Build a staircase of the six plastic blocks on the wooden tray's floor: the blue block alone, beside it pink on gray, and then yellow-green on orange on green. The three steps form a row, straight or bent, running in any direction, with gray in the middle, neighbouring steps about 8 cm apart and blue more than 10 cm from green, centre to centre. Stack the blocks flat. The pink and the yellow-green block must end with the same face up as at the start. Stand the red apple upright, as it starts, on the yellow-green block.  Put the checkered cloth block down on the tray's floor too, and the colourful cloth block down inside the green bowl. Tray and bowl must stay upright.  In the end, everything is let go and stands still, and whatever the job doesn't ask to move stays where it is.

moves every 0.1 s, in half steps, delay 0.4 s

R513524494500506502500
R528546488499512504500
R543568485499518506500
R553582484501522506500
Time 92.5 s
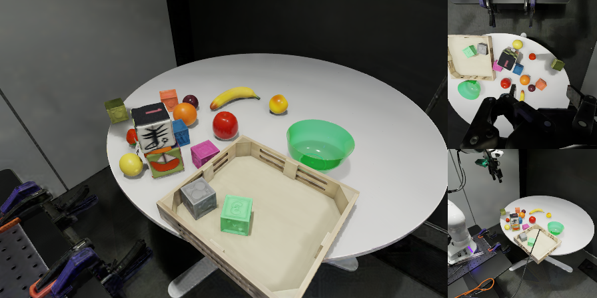C541 R425506378513599506424506564088e365437266

R557588487501522506500
R540564492501518504500
R539562494502518502500
R540562492504518503500
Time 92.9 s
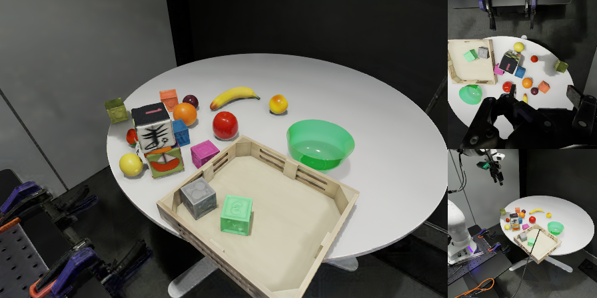C541 R428512376511599504426505568088e365437267

R546572489504520503500
R540560490502518502500
R542566491501518504500
R546570491501520504500
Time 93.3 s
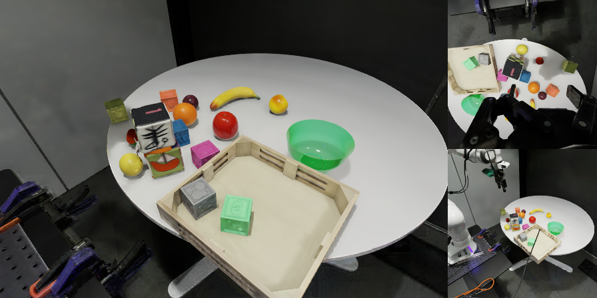C541 R434523374508600502432504574088e368436270

R550578490501522504500
R542564493502518502500
R542568493502518502500
R544570493502518502500
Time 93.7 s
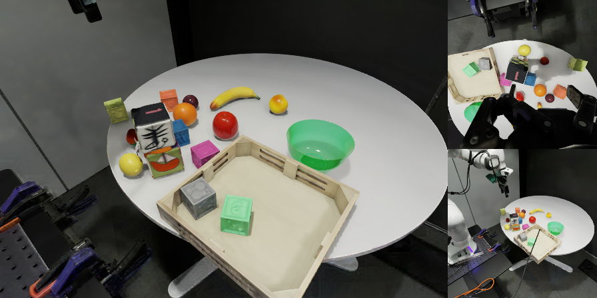C541 R439533371506600501439503579088e371435274

R548580490501520504500
R542566491502516502500
R542566493500516502500
R537562494500514502500
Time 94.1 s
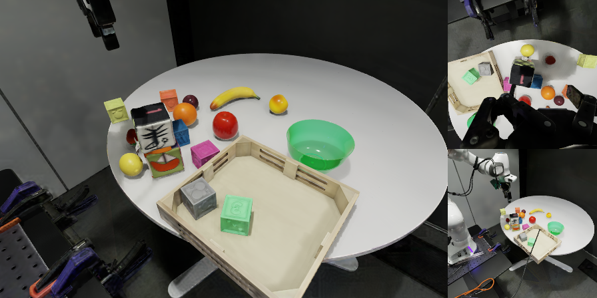C541 R445543369504600501445502584088e375434279

R535560494500514502500
R533556493500512500500
R529546495500512500500
R525538498500510498500
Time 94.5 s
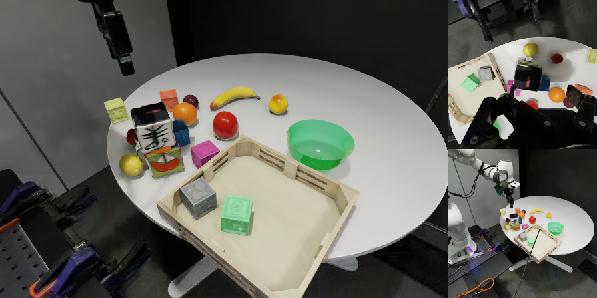C541 R450553367501600500452501588088e381434284

R522530500500508498500
R520524499502506498500
R518522499
R518522499
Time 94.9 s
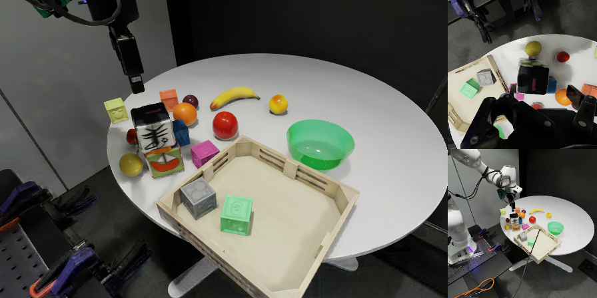C541 R453561366499600499456500590088e386435288

R516522499
R516522499500504498500
R514516498
R514512498
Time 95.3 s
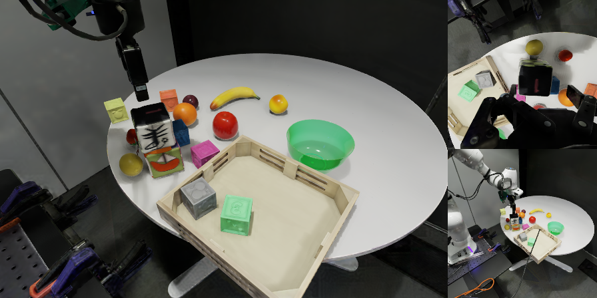C541 R454564366499600500458500591088e389435291

R512506500
R512502502
R512500502
R512500502
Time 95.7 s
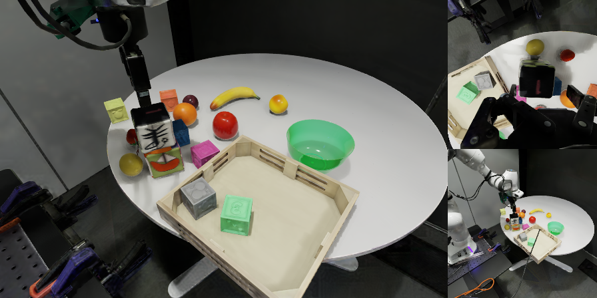C541 R455567365498600499459500591088e390435292

R512502500
R508502499
R506502499
hold
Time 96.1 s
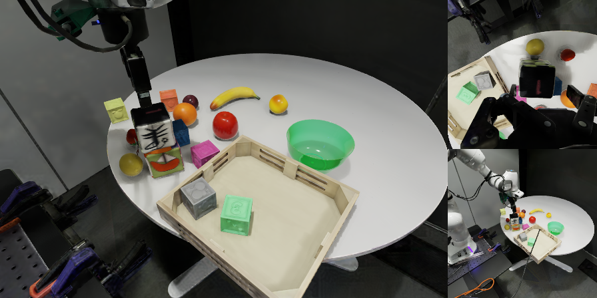C541 R455567366498600500459500591088e391435292

hold
hold
hold
R500520502
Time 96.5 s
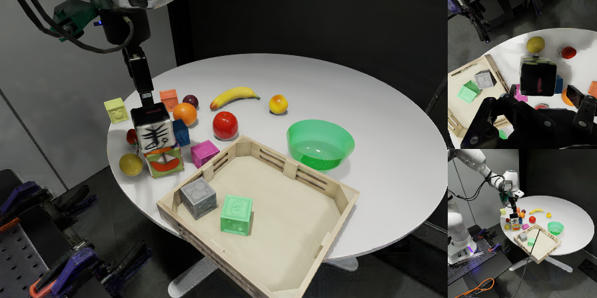C541 R456568365499600500460500592088e391436292

R499542504
R499558504
R498564502
R496560499
R496546499
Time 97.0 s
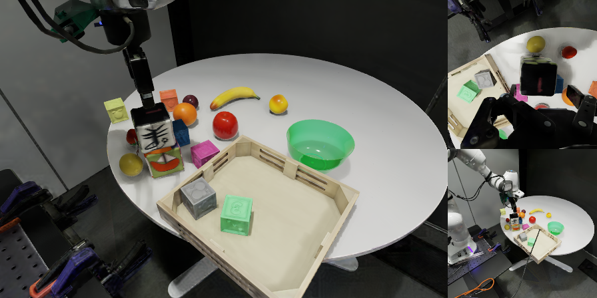C541 R457568366500600500460500592088e392436293

R496536497
R496526497
R496522497
R497520495
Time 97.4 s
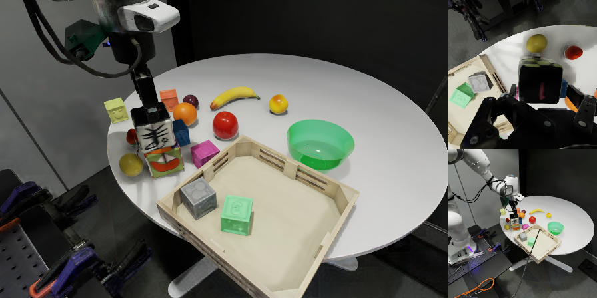C541 R457577366500600500460500592088e397437297

R497520495
R497522495
R497516495
R497510495
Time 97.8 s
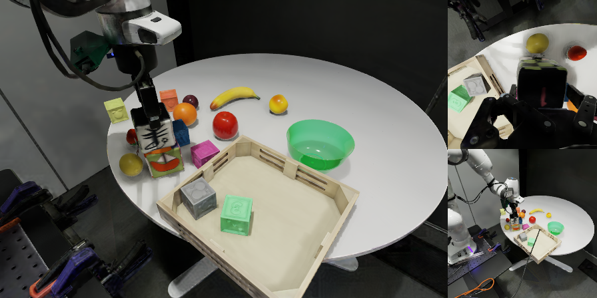C541 R457581366499600500460500592088e399438300

R497504495
R499502496
R499500496
R499500496
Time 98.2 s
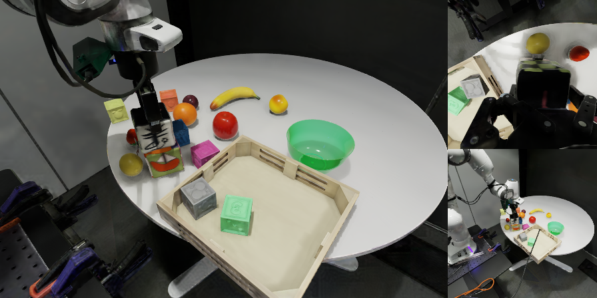C541 R457584366499600500460500592088e401439301

hold
hold
hold
hold
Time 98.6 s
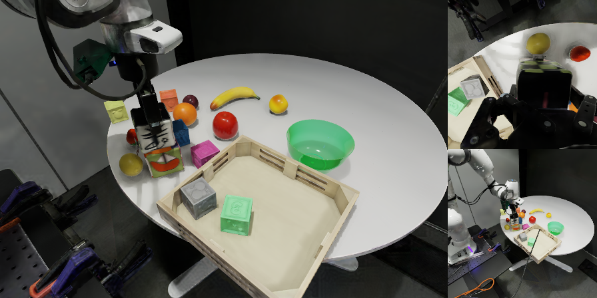C541 R457584366499600500460500592088e401439301

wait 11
R498500500500500500460
R500500500500500500460
R500500500500500500460
R500500500500500500460
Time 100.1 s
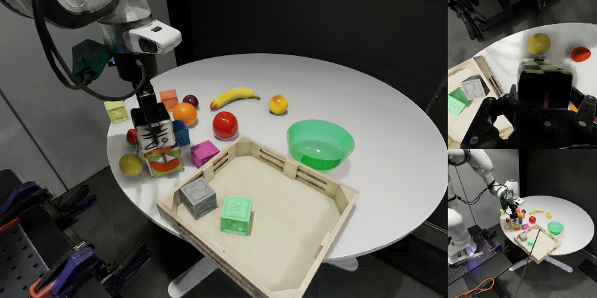C541 R457584366500600500460500592088e401439301

R498502500500500500460
R498502500500500500460
R500502500500500500460
hold
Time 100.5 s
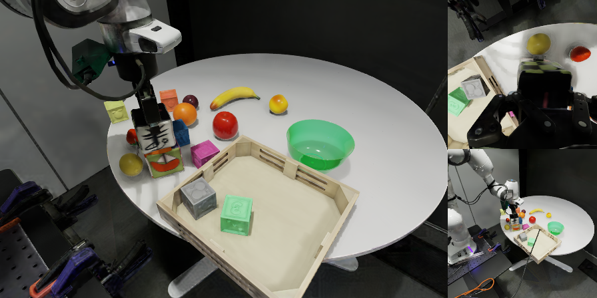C541 R457584366500600500460500592068e401439301

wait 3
R517482495500498500490
R532464489500494500490
R560458479500490500490
R579458472500486500490
R589464466497484504490
R593476464497482504490
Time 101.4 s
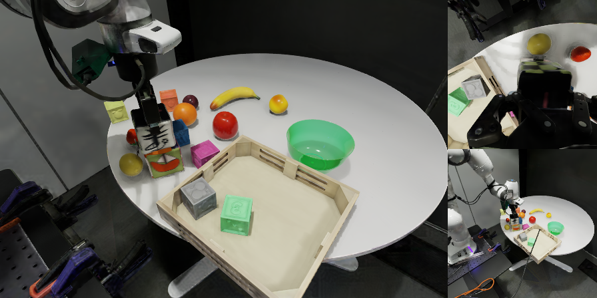C541 R457584366500600500460500592068e401439301

R593486466497480506490
R594494469497480506490
R570502481497484508490
R572508483497484508490
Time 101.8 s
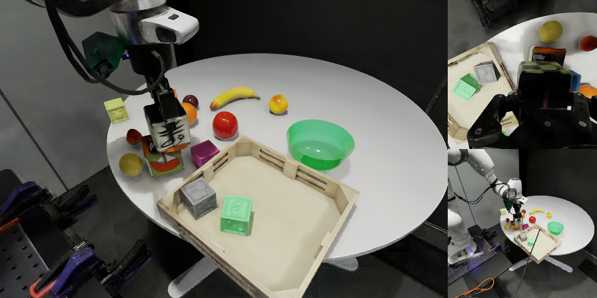C541 R468579361502600501456500590068e401438298

R576510484497484508490
R586512479497482508490
R571510485497486508490
R576514482499486508490
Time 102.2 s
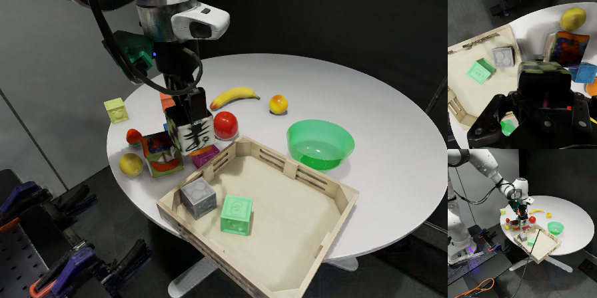C541 R480577356503600501450501586068e405439298

R580514482499484508490
R588516480499482508490
R571514485499484508490
R573518485499484508490
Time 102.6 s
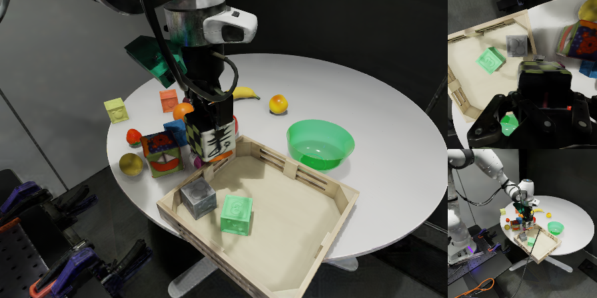C541 R491577352503600501445501583068e410442299

R577520486501484508490
R588522482501482508490
R571520487501486508490
R571524489501486508490
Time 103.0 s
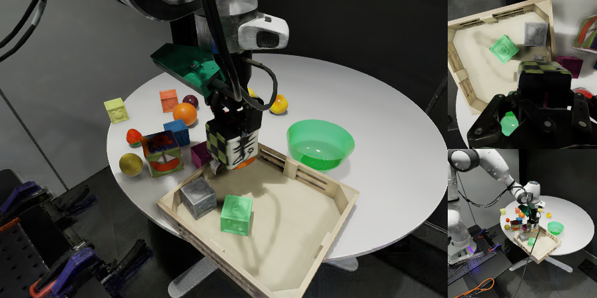C541 R502579347503600500439502580068e416444300

R564526492501488508490
R561524496503488509490
R558524495503488509490
R547520497503490509490
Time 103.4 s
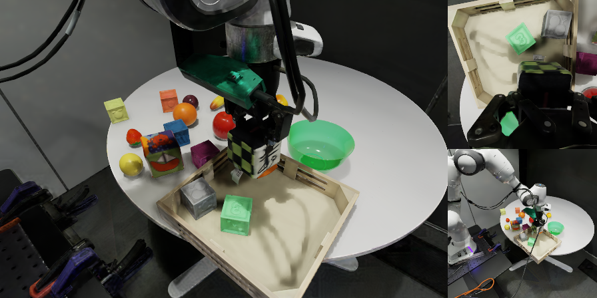C541 R513581343503600499435503576068e422448301

R536520502503492509490
R528520504503492509490
R523520508503492509490
R519518507503494509490
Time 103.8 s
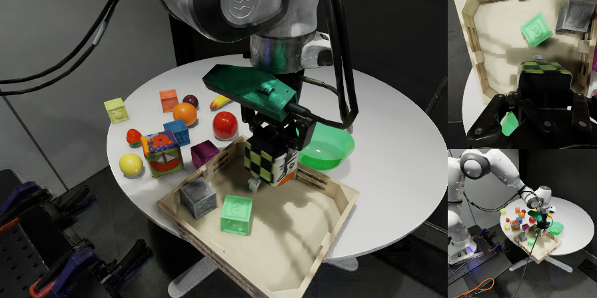C541 R521583340503600499431503573068e428452301

R519518507503494509490
R517518505503494509490
R517516505503494507490
R513512506503496507490
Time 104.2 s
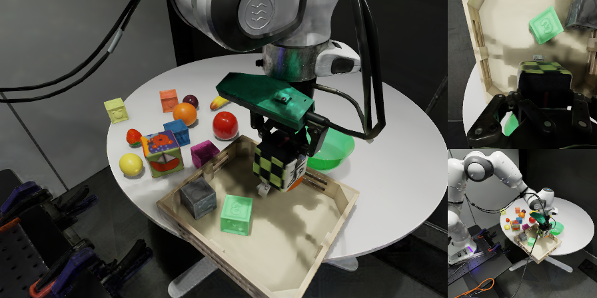C541 R525586339503600498430503571068e431455302

R509508508505496507490
R507506509505496507490
R507504509505496507490
R504504511505496507490
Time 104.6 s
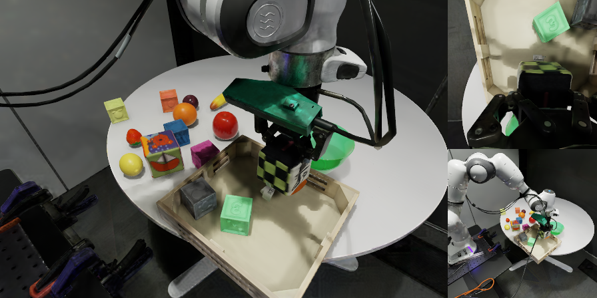C541 R527588339503600498429503570068e433456302

R504504511505498507490
R502504511503498507490
R500504510503498505490
R499502508
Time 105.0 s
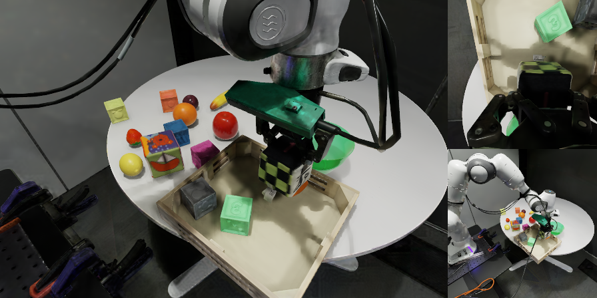C541 R527588338503600498428503570068e434457302

R499500506
hold
hold
hold
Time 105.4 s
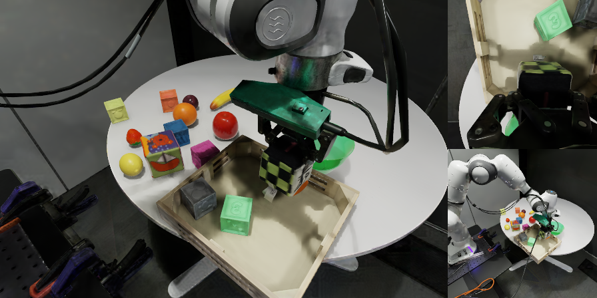C541 R528589339500600500427501569068e435458302

hold
hold
hold
hold
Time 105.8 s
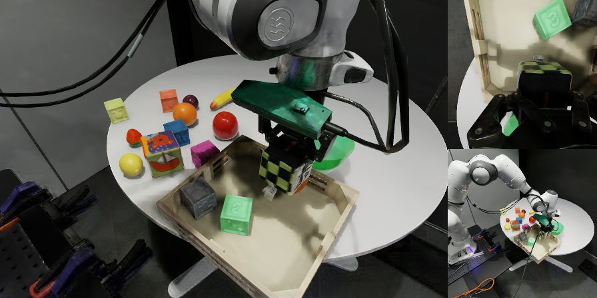C541 R528589340500600500427500569068e436459302

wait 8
R496518497
R496538497
R496552497
R502560498
R510560502
R512554502
R514544504
R515536505
R515532505
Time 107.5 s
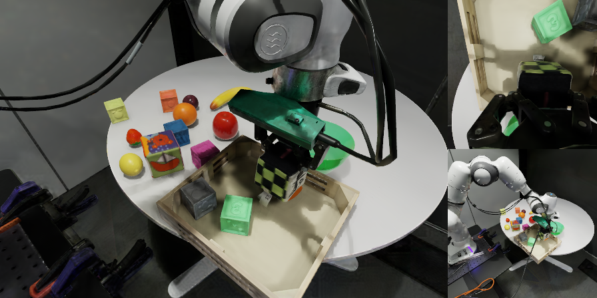C541 R526594339498600500427499569068e437460303

R517530505
R517532505
R517530507
R517524507
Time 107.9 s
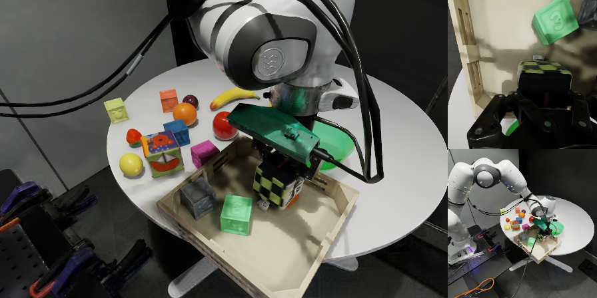C541 R525599339498600499427499569068e439462304

R519518507
R519514507
R519512507
R519512507
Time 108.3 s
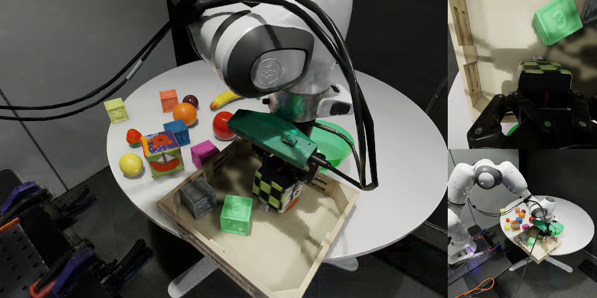C541 R525602338498600499427499569068e440464304

R515512506
R512510504
R508506503
R504502501
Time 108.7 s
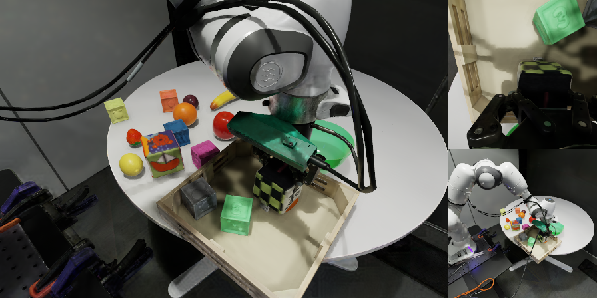C541 R526602339499600500427499569068e440464304

hold
hold
hold
hold
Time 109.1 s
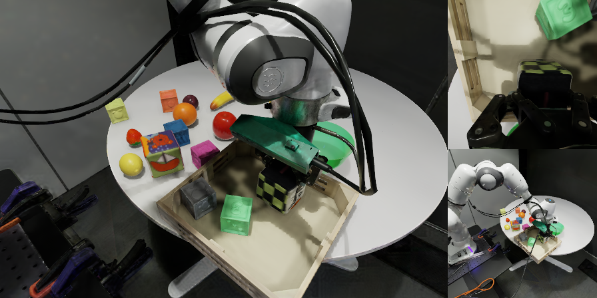C541 R527604339500600500427500569068e441465305

R498500500500500502520
R498500500500500502520
R498500500500500502520
R498498500500500500514
R498498500500500500505
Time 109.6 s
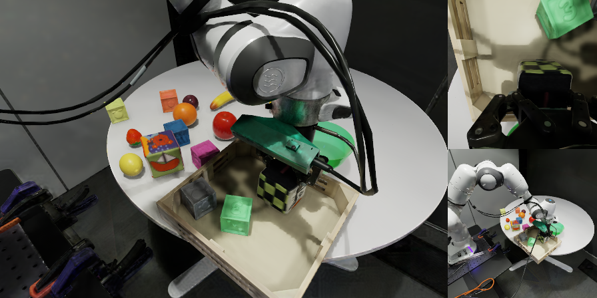C541 R528604339500600500427500569068e441466305

hold
hold
hold
hold
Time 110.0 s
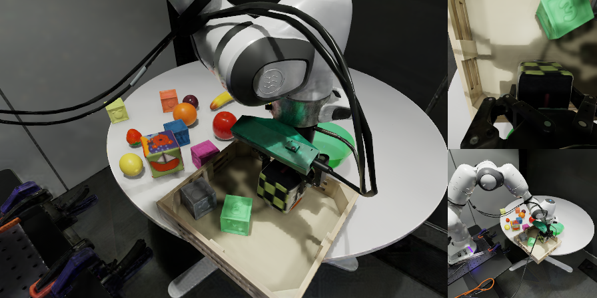C541 R528604339500600500427500569088e441466305

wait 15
R498472500
R498446500
R479414505500504502500
R456392509497506504500
R428404519497510504500
R407426526497514504500
R394450528497518504500
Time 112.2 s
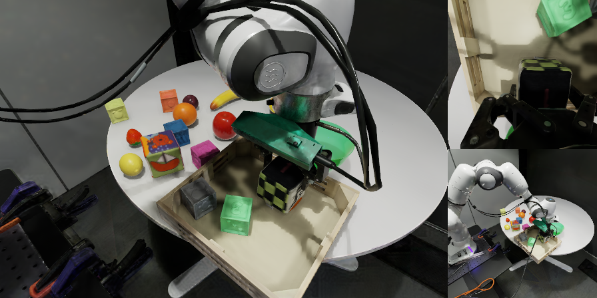C541 R529600340501600501427500569088e440464304

R416474517497514504500
R419484515498514502500
R418486517498516502500
R411486522498518500500
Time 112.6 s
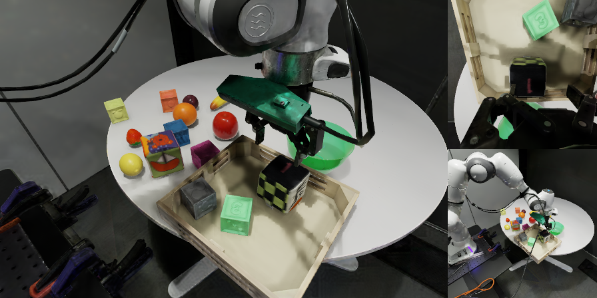C541 R522587343501600501430500571088e432455303

R434488520500514498500
R432488521501514496500
R427488523501516496500
R419490527500518498500
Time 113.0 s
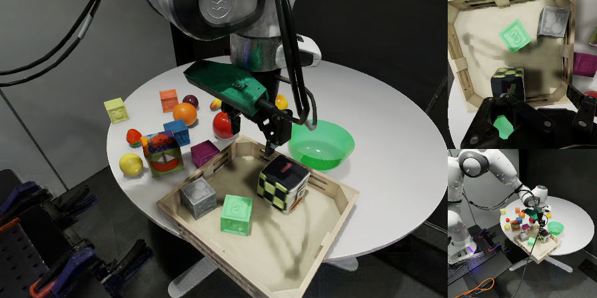C541 R509584347499600500434499575088e424450303

R436490522500514498500
R433492526501516496500
R431494525501516496500
R418496529501518496500
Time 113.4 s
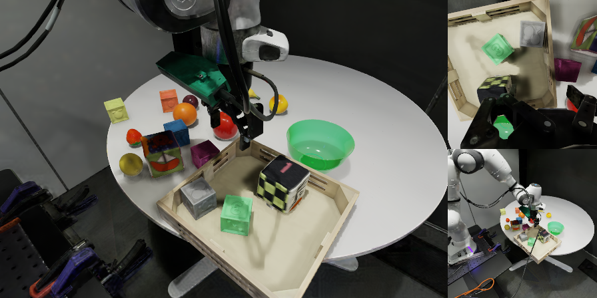C541 R498583351498600500438499579088e418446302

R437496524501514496500
R435496526501514496500
R431498525499516496500
R422500530499518496500
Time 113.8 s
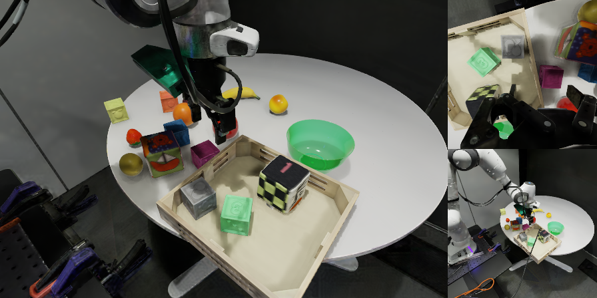C541 R487582355498600500444499583088e413443302

R440500523499514496500
R444502523499512496500
R450504518499512496500
R452508519499512496500
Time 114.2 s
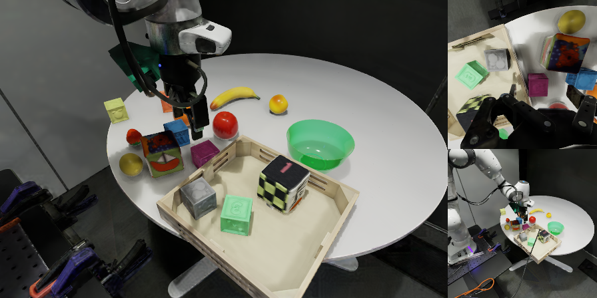C541 R476582359498600500449499586088e408441301

R457508517501510496500
R465506517501510496500
R476508512501508496500
R482508511499508496500
